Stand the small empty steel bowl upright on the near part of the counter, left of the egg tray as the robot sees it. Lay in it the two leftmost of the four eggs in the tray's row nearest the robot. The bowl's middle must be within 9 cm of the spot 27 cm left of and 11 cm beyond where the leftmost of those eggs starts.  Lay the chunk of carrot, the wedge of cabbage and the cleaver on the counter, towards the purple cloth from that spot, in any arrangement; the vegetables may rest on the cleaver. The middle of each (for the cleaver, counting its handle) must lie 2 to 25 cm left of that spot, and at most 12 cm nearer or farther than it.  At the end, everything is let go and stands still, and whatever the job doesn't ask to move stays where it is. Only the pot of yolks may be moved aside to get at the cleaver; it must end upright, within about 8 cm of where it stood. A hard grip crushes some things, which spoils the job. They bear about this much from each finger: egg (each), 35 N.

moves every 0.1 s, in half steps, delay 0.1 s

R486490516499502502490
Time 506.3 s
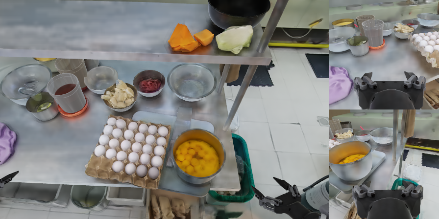C554 R589685307471558576594503533090e579656167 L366683318533559574591499459090e365653176

R469480531499504504490
R445468551500504508467e535482522
R435464560497506511472e552432526
R430478559492506508469
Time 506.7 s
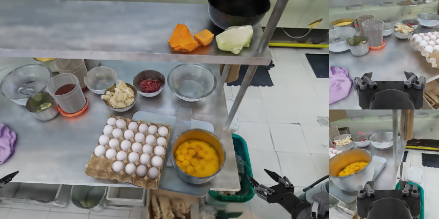C554 R582680315471556578595509529065e583653170 L366683318533559574591499459090e365653176

R429488555489506505483
R429502553488504501490e560422557
R428514551487502497500
R441514538489502497500
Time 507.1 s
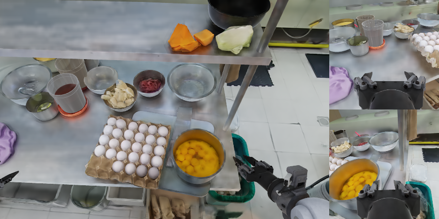C554 R569678327474561575596515522041e595638180 L366683318533559574591499459090e365653176

R455512526493500498500e534466551
R478508512e517474527
R492504500
hold
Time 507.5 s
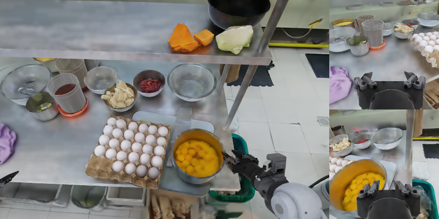C554 R562680332475564573597514521041e602632189 L366683318533559574591499459090e365653176

hold
hold
R494512516
R490522534
R487532538
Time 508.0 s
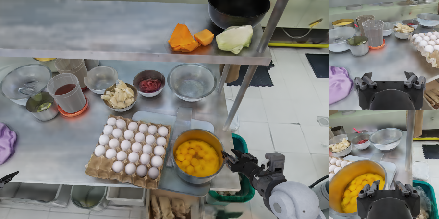C554 R561681334475564573597514521041e603632191 L366683318533559574591499459090e365653176

R489534538498500499500
R491530529
R491524523
R499514513498500500460
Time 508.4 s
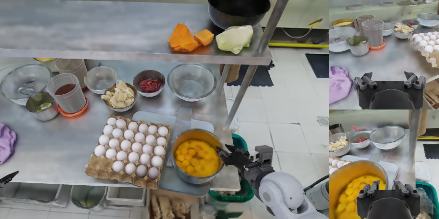C554 R559686341475564572597514521041e608632201 L366683318533559574591499459090e365653176

R501506504498500500460
R502502500500500500472
R502502501500500500490
R502502501500500500491
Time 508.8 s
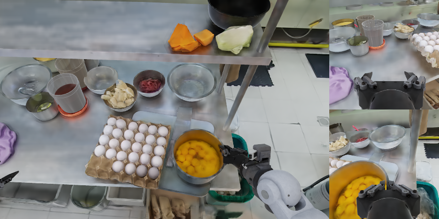C554 R558687342475565572597514521010e608632202 L366683318533559574591499459090e365653176

R502502500500500500491
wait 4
R505498486
R510496473
R510496458
R505496453
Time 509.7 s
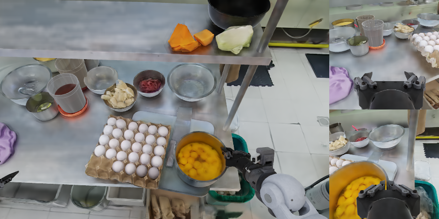C554 R561687338475565572597514520009e606631198 L366683318533559574591499459090e365653176

R504496450
R502496450
R502500458
R501504465
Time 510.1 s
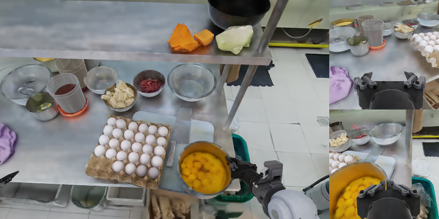C554 R563687329475565572597514520009e600630186 L366683318533559574591499459090e365653176

R497502480500498500526
R494502491498500500526
R493500498500500500520
R494498500500498500505
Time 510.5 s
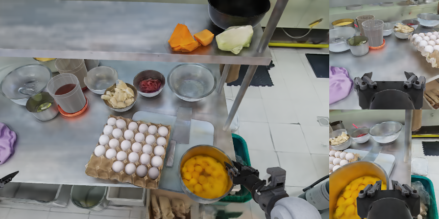C554 R563688325476565572597514520031e597630182 L366683318533559574591499459090e365653176

R496498501
R496498501
R496498501
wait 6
R502476493
R506452484
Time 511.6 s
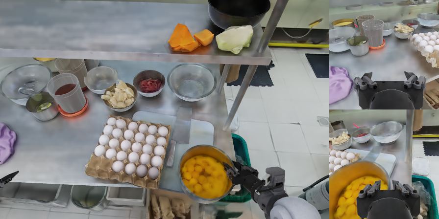C554 R563687324475565571597514521033e597630182 L366683318533559574591499459090e365653176

R508440492504502501500
R504442501506504500500e486480485
R489458536511506501500e513480519
R478474568513508503500
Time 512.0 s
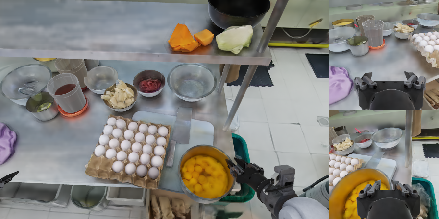C554 R563676325476563574597515520033e596629181 L366683318533559574591499459090e365653176

R453494592506504507489
R444510605499504504489
R438528606490502501484
R436544599483502498490
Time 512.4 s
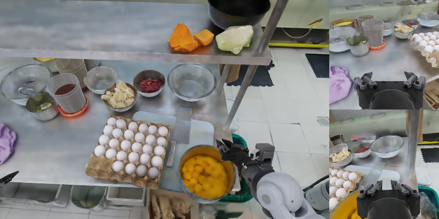C554 R554676344477561576597517515022e608631204 L366683318533559574591499459090e365653176

R437554594480502495488
R435560593480502493492
R434562591477504491493
R434564589475506490500e462484685
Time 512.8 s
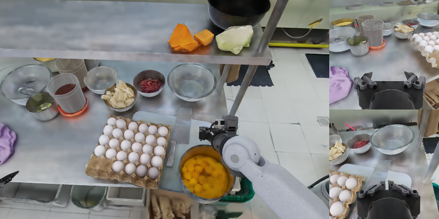C554 R539688363482572567598515511006e612634244 L366683318533559574591499459090e365653176

R434558591472508488495e440466685
R444552595471510485500
R440544598471512485500
R440538596469516485500
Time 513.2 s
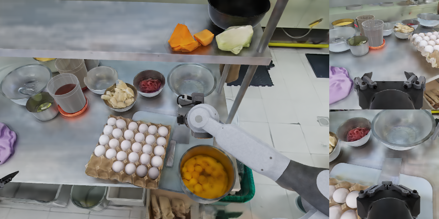C554 R524700380491586550600508504000e599631281 L366683318533559574591499459090e365653176

R456522577477514489500e393470608
R476512560485512491500e418472568
R503504534494508493500
R505500513
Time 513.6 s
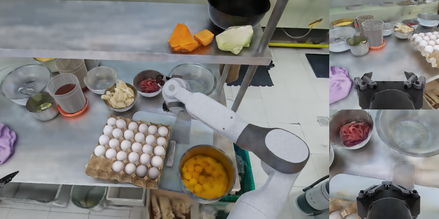C554 R514705394501593536600500496000e580627303 L366683318533559574591499459090e365653176

R510500506
R507498504
R507498502
R507500502
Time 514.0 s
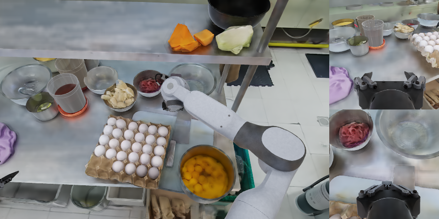C554 R514705394502593536600500496000e578626304 L366683318533559574591499459090e365653176

R504500501
R504500501
hold
hold
hold
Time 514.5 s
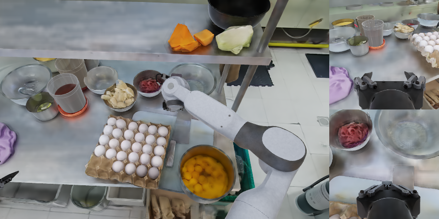C554 R515705394502593536600500495000e578627304 L366683318533559574591499459090e365653176

hold
R501520510
R502538518
R503554514
R505552513
R517534504
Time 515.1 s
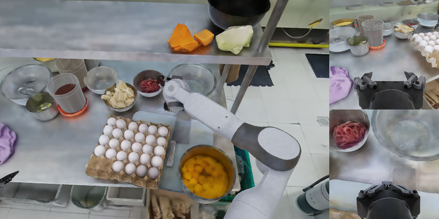C554 R516712398502593537600500495000e578629304 L366683318533559574591499459090e365653176

R528518495
R543506491500504502500e526482479
R547506484500506502500e527478477
R558500483500508498500
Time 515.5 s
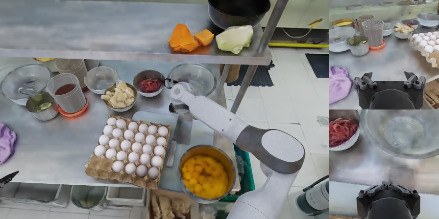C554 R523715397502593537600501493000e581629302 L366683318533559574591499459090e365653176

R556502484498508500500
R558502485500510500500
R560502485500510500500
R558502483500510500500
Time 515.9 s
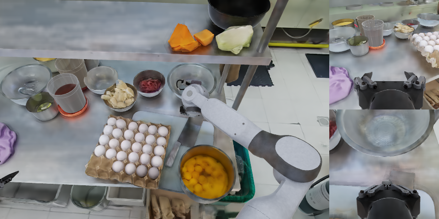C554 R536715395504593536599501486000e587628296 L366683318533559574591499459090e365653176

R560500485500510500500e524486473
R558502483500508500500e522484474
R556502484500508500500
R544502487
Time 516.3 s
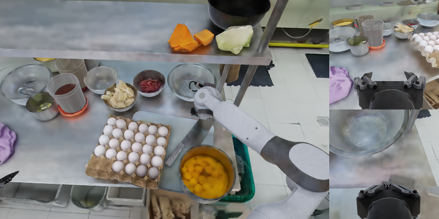C554 R548715392507593536598501479000e593626291 L366683318533559574591499459090e365653176

R535500491
R515500494
R503502497
R495502497
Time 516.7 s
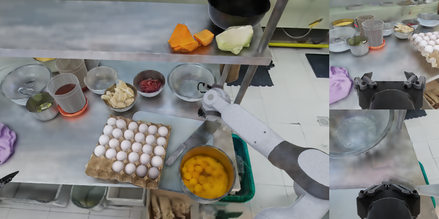C554 R555715390508593536597501477000e596626287 L366683318533559574591499459090e365653176

R495502497
R496502499
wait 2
R489476490 L511502520500508508500
R483452482 L522504540500516516500
R480438472506500500500 L544508567501526527495e428444564
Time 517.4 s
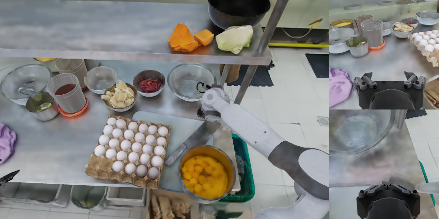C554 R554713389508593536597500478000e596625285 L367683321533560573590503456090e362651179

R482444461511500501500 L555512585502532532495e414430590
R504452435521494509514 L566514590501536535487
R531456418530492513514 L563512595501536537489
R560458404533494516535 L564510599502536539484
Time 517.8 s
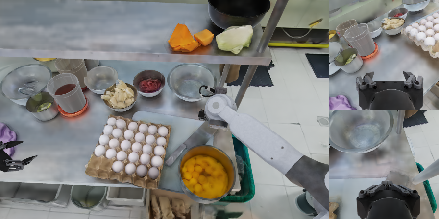C554 R554702379504588547598506480006e604624270 L378685339534567566574524437081e346641199

R560454402534490520527 L565512601504534538489
R572452401532494521539 L568512604504534538483
R572454401532496519526 L568514604504532538488
R569458400528492512536 L571512608505532538482
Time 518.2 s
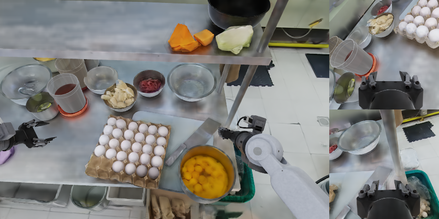C554 R569692360489574567596524489050e613633227 L392688360529575560546544423062e336635231

R569466398524490504525 L571514608505532538488
R558474403520488499523 L571514610505528538487
R550484403515484494512 L572518612504526538492
R536492404512480489506 L566518615503520536495
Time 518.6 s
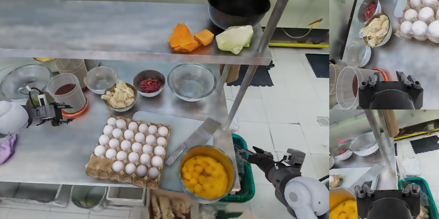C554 R581686339481561577596526504085e602641191 L407690383520579558513556418044e340630264

R534498405511480485500e435456407 L559514619505516534500
R528498400510478481500e433428416 L539514622503506526500
R528506390506474476500 L522514628502496518500
R523504412507478480500 L500510605501490510500
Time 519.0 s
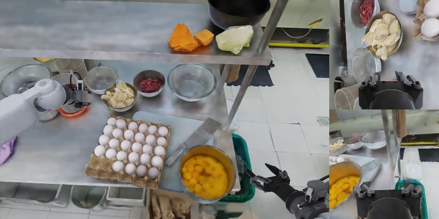C554 R586685318473557577596513524088e589635173 L419693407508581558493559419041e354626292

R518502433505484486500 L493510576499490504500
R510500466502492493500 L489506540500494500500
R510498491 L497506511
L498504500
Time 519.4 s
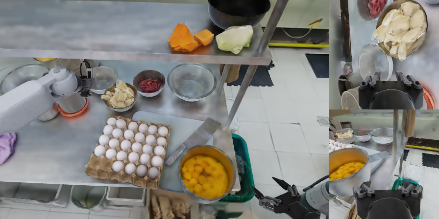C554 R589685307470557576594504534088e581632165 L418695420502581559495559419041e363625303

hold
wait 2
L499512504492500502500
L499522511484500502500
L499534521476500502500
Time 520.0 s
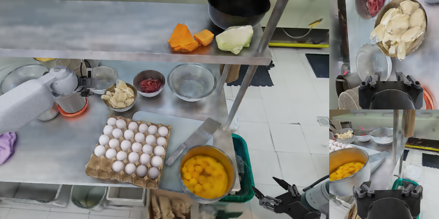C554 R589685307471557576594504534088e581631165 L418697421503583555495555417041e365625305

L493540529472498503500
L490540527474496503500
L490540519476496502500
L491534515486498502500
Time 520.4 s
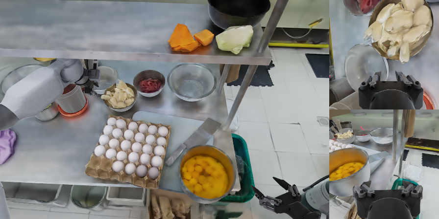C554 R589685307471557576594504533088e581631165 L419705425502592538494538408041e377625313

L495526514
L497518505498498500460
L502506501498500500460
L502500500498500500473
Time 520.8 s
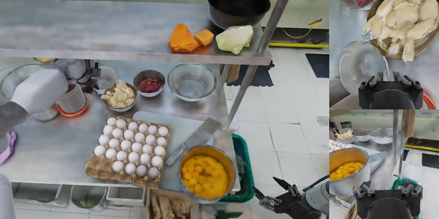C554 R589685307471557576594504533088e581631165 L418709427501594534495534406018e383627317

L501500498499500502492
hold
hold
hold
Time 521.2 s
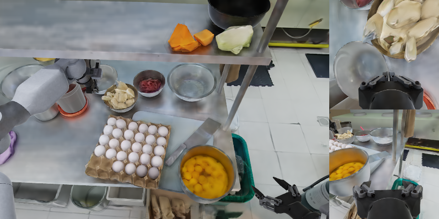C554 R589685307471557576594504533088e581631165 L418709426501594534495534406005e384627317

hold
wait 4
L503480505502500500496
L505460511504500499496
L509450518515500500496
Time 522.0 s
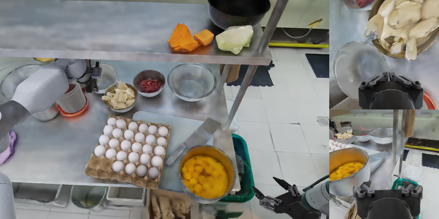C554 R589685307471557576594504533088e581631165 L418707427500594534495534406005e383626317

L513452519525500500496
L520452515535504501496
L527446516542506504496
L533442502542512502496
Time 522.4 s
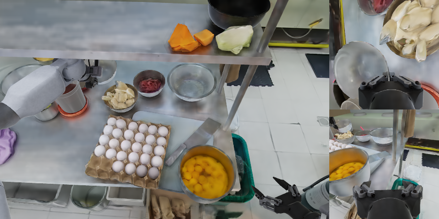C554 R589685307471557576594504533088e581631165 L420696432498584554494554416005e376624312

L534440489539516500496
L537436458532522502496
L550436428522528507496
L551448398504526507496
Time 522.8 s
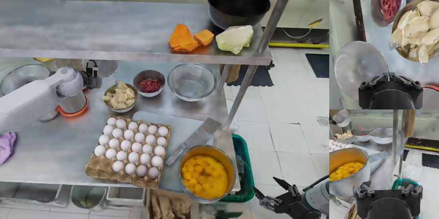C554 R589685307471557576594504533088e581631165 L426683428504568573483573434005e364623303

L546464381487522507496
L528470375475514506496
L513476373468508504496
L497480375466502503496
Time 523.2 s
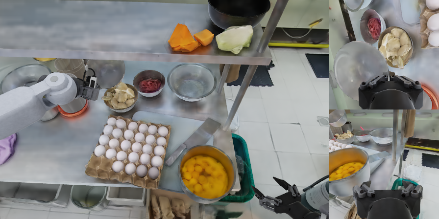C554 R589685307471557576594504533088e581631165 L432677403509577563471563428005e357617295

L486486373466500503496
L475490376469496502496
L463494379475490500496
L454502386481486499496
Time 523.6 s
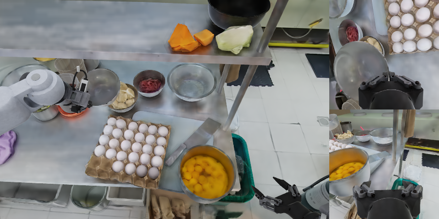C554 R589685307471557576594504533088e581631165 L428675377507590543472543414005e352612287

L449510389485482498496e458496426
L450520408487482497496e463498429
L450524426489484499496
L459530444491486498496
